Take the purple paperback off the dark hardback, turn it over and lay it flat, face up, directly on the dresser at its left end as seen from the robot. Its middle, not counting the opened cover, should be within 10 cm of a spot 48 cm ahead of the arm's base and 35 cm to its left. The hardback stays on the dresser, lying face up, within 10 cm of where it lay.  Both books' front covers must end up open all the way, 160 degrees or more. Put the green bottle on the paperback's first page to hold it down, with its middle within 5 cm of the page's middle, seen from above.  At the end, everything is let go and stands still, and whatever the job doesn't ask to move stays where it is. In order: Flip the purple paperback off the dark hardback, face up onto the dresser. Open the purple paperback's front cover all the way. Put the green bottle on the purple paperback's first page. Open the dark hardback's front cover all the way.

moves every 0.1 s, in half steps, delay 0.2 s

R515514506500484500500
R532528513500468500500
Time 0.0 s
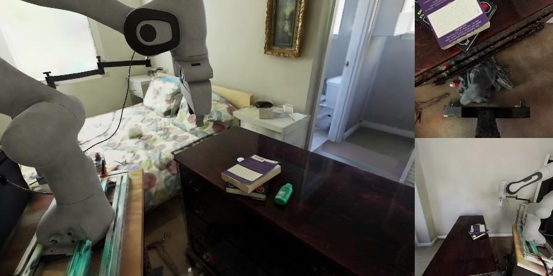C527 R489557388501600501527501404077e378471357

R547538517500464500500
R548536515500462500500
R544530514500462500500
R543532516500462500500
R544534517498462499500
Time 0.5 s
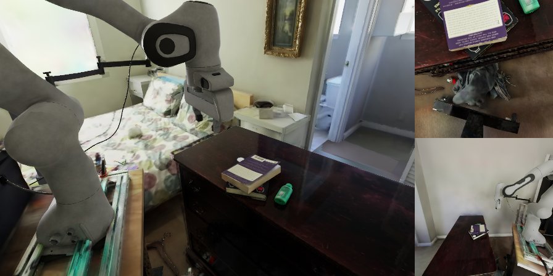C527 R496563391500600501552500414077e389468358

R544536517498462499500
R543534516500462500500
R545534516500462500500
R545534516500462500500
R544534517500462500500
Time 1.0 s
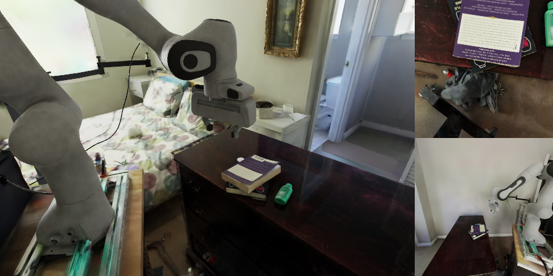C527 R507573396501600500581500442077e408466363

R544534517500464500500
R544534517502464501500
R544536517502462501500
R544536517500462500500
R544534517500462500500
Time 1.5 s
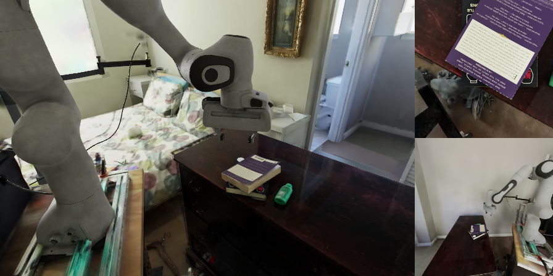C527 R517581399500600499596499471077e422467369

R543534519500462500500
R544534517500462500500
R543536516500462500500
R544536517502462501500
R545534516502464501500
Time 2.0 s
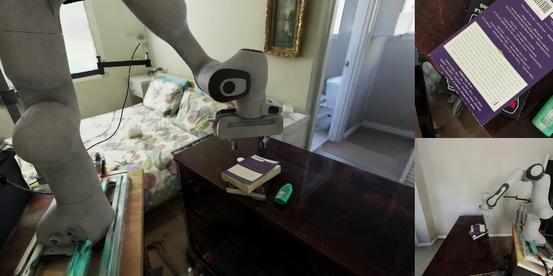C527 R529591404500600499599500511077e437472376

R544534517500464500500
R542534518501462498500
R526522512501478498500
R524518505500484500500
R524516508500478500500
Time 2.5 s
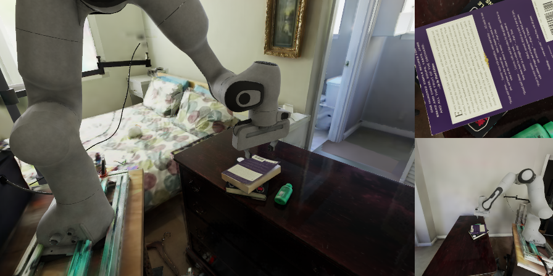C527 R539600408501600499590500543077e449478381

R526520512502478501500
R520516507500486503500
R514510505500490500500
R513508507500488500500
R511512505500488500500
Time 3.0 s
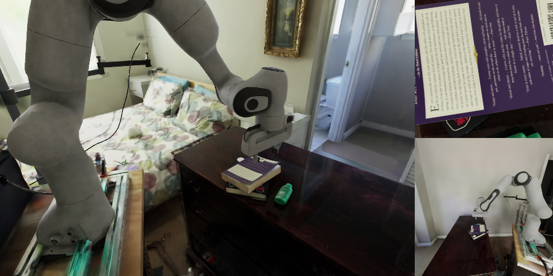C527 R545604410500600500582500557077e455482382

R515512503500490500500
R513510502500490500500
R514510505500490500500
R509508504500494500500
R506504502
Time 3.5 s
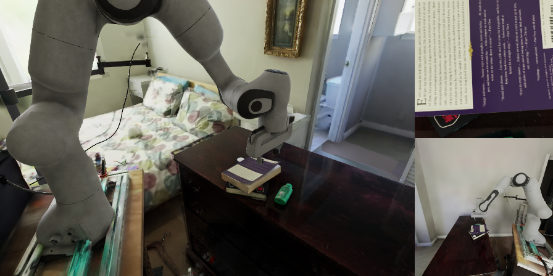C527 R547606411501600500576500564077e457484382

hold
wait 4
R507526490
R511550481
R515570479
R513566485
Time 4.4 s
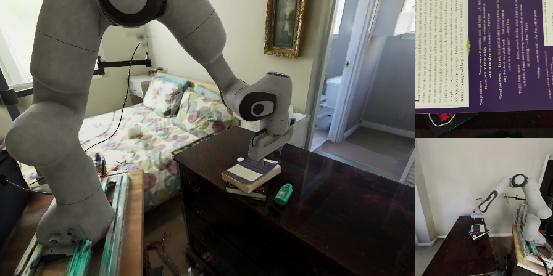C527 R549610410500600500575500566077e460487382

R508554496500498500500
R503550500
R499548502
R496548505
R488528516
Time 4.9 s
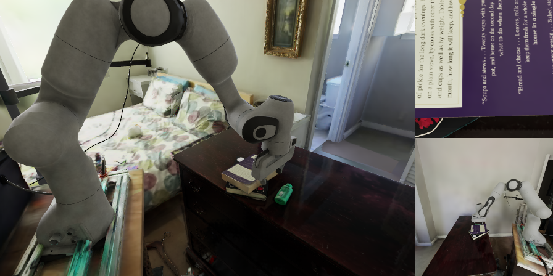C527 R550626407500600499574501567077e468495383

R481512526
R471498533
R467498533
R464498533
R465498534
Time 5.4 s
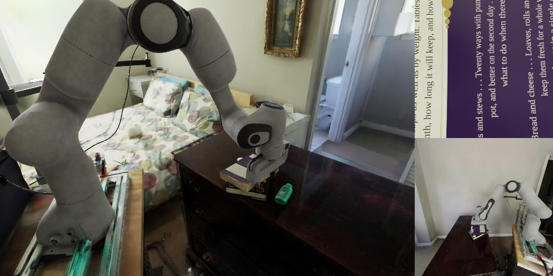C527 R546631413500600500574500567077e470498386

R465498534
R468498534
R483484517
R497470500
R501444491498498499495
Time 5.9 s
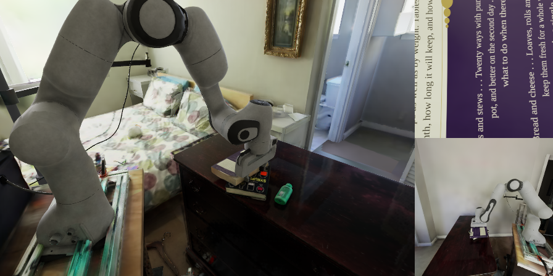C527 R538631422500600500574500567077e466495389

R495432496498494499495
R486450509494484495495
R479476515490476493500
R477498518487470491500
R479494519485466489500
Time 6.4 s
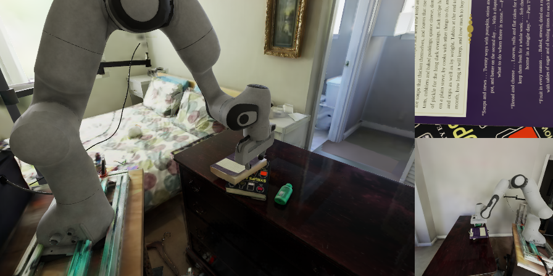C527 R537619423503600497568500574069e460488388

R480488518484466491500
R479488519484468491500
R479492519483468493500
R479492519483468493500
R479490519482468494500
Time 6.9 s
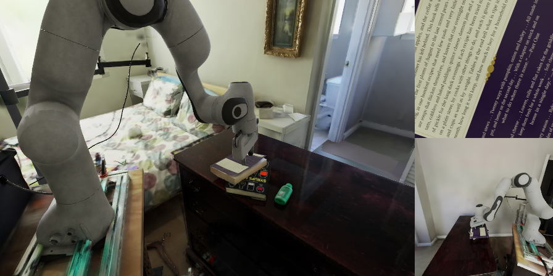C527 R532617428513598486541507591068e455487393

R480488518479468495500
R480488518479468495500
R479490519481468496500
R480490518480468498500
R480490518478468499500
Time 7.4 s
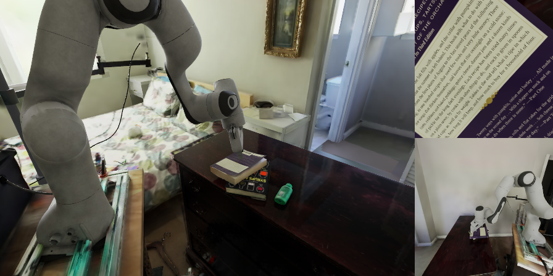C527 R527616434523594475512523597068e450485398

R480488520478470499500
R480488520478470499500
R480490520476470500500
R478490521476470500500
R479490522474472501500
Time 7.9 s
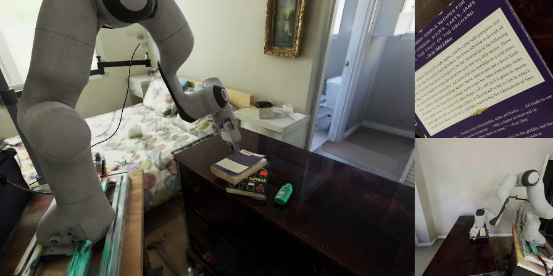C527 R522614439531589466486540591068e446485401

R479490522475472504500
R482492522475474504500
R481494523475474504500
R485506517475476504500
R490518510478480504500
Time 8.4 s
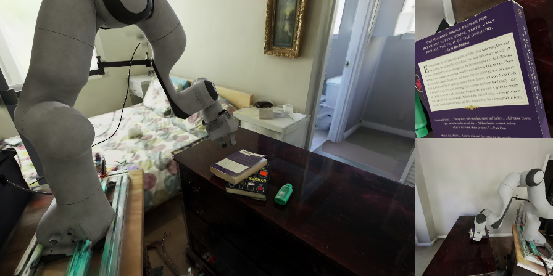C527 R516611446541580456459560569068e443486406

R505542496486488502500
R511556488494496501500
R511540491
R510530493
R508526496
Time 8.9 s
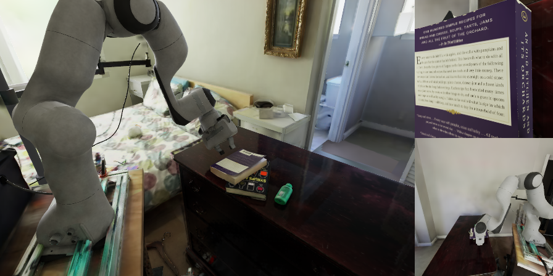C527 R516620446545574450450567555068e445491412

R507534493
R506532495
R504520498
R502516497
R502516497
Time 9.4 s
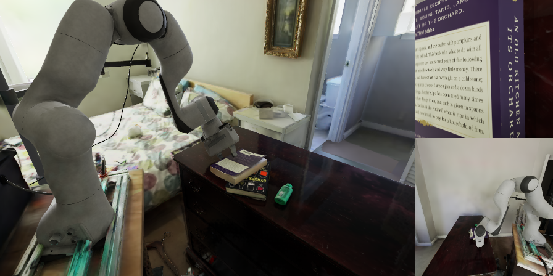C527 R517627445545574450450567555068e448496414

R504510498
R502508501
R502510501
R500514500
R499512502
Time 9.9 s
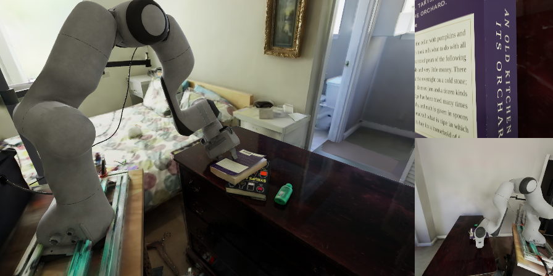C527 R517630444545574450450567555068e449498415

R500508500
R500508500
R500508500
R500508500
R500508500
R500508500
R500508500
R500508500
R500508500
R500508500
R500508500
R500508500
R500508500
R500498500
R501490498
R507492493
R512496487
R514502481
R513504482
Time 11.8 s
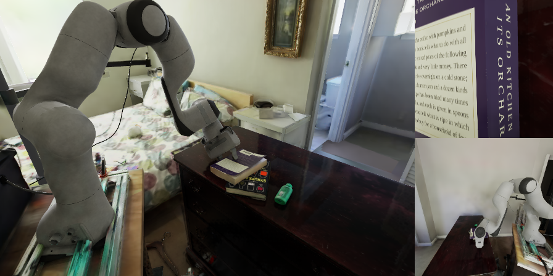C527 R518630444545574450450567555067e449498415

R509502487
R509500491
R505498494500498500495
R502498497500498500495
R501494498500500500491
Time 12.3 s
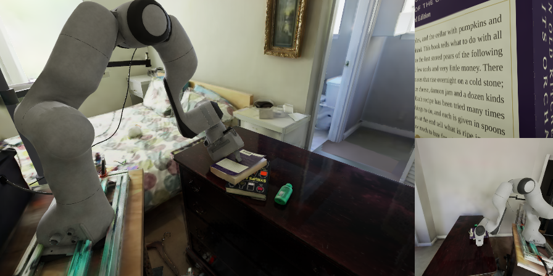C527 R521631440545574450450567555067e451498414

R498490499500500500491
R496474502500500500491
R491462506502500501491
R497448498502500501491
R507440487500500500491
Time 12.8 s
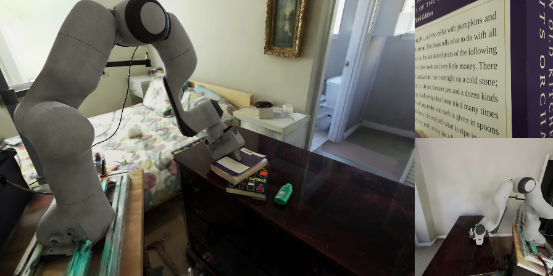C527 R522628441546574451450567555050e450496413

R517440473500502500491
R522444469500502500491
R516442475499500502491
R509438484499500502491
R499460494502500501491
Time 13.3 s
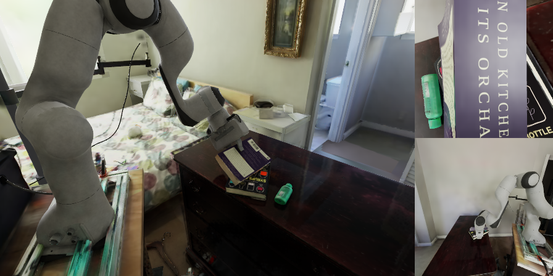C527 R526613436546574451450567555030e447488406

R497484498500500500491
R497504498500500500495
R500500500500500500495
R502494501500500500495
R500496500500500500506
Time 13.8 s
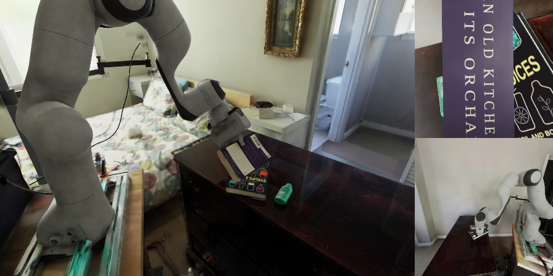C527 R526607435545574451450567555025e444484402

hold
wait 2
R498484503506506499500
R497468508511510498500
R493462513521518495500
R489472515525524493500
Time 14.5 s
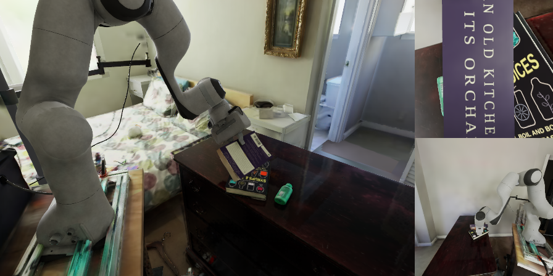C527 R526605436545575452452566558025e444483401

R489484519526524494500
R490482520527526497500
R490480520527526497500
R490482517525528496500
R489490519525528496500
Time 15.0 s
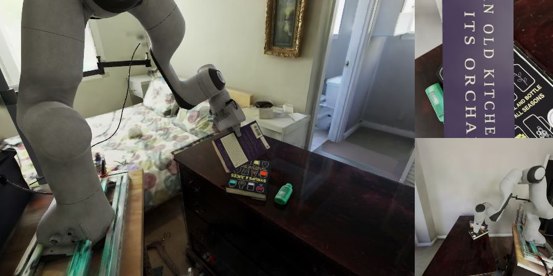C527 R524598440538583461471551581025e440479397

R490492520524528498500
R493490520524530498500
R490492520523532499500
R489496522521532498500
R489498522520532497500
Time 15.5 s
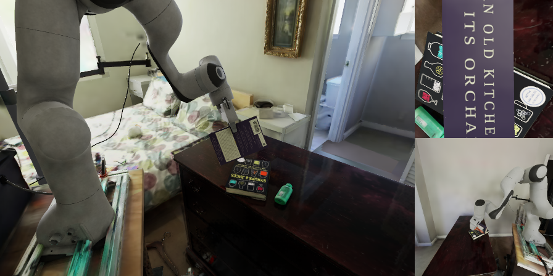C527 R521595445531590470497532595025e439477394

R492500521520532497500
R491500523518532498500
R492500521517534497500
R491502523517534497500
R492504524515534496500
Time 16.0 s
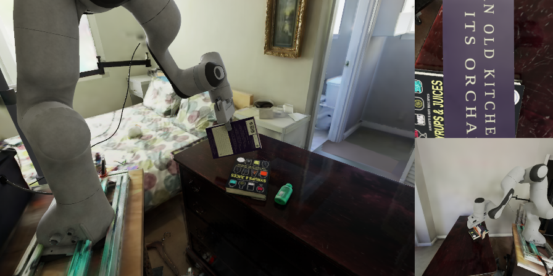C527 R518594450526594477525516596025e438477394

R492504524515534496500
R492502524512536494500
R492502524512536494500
R494502523509536491500
R494502523509534491500
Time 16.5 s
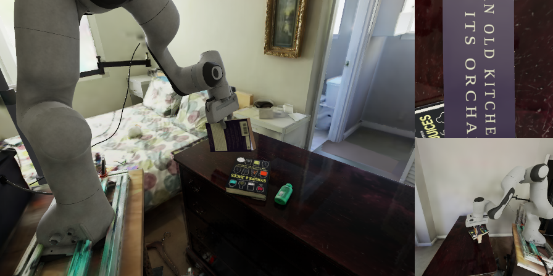C527 R515594456522596483558501582025e437477395

R494502523507534487500
R495500521506536485500
R498502520505534484500
R496500522505534484500
R496500522506534482500
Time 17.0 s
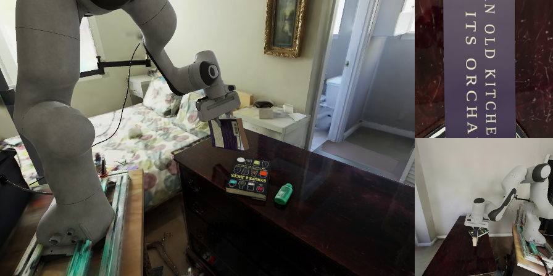C527 R512594462526595482581489558026e436478398

R495500521506534482500
R496504519507532480500
R496506519507532480500
R496510522508530479500
R495510521506530477500
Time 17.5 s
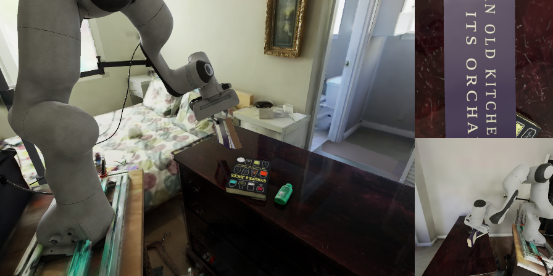C527 R510594467534591478592473529026e434479402

R498512520508530476500
R496514519509530474500
R498516520512530477500
R495518521512528479500
R496518522516528482500
